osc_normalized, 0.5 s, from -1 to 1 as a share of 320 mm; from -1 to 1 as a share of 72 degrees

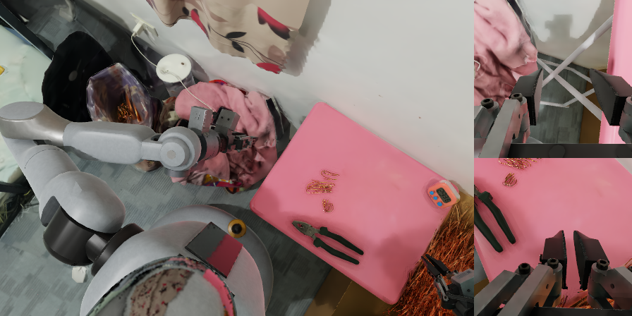R 344 -407 790, 36 61 -71, 86 -51 0, 11. L 364 116 676, 55 -30 -78, 19 -87 46, 45. Camera 154 7 1669, 14 10 -98, 58 -81 0

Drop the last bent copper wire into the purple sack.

[0.000, 0.000, 0.000, 0.000, 0.000, 0.000, 0.76, -0.025, -0.403, 0.057, 0.135, -0.058, -0.392, 0.07]
